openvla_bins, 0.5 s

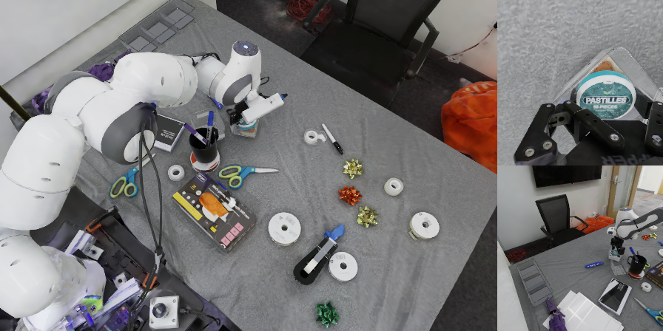R -8 -158 1217, 0 45 89, -85 47 -24, 78. Camera 1052, 0 -45 -89

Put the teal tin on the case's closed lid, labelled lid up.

128 111 94 128 128 128 109
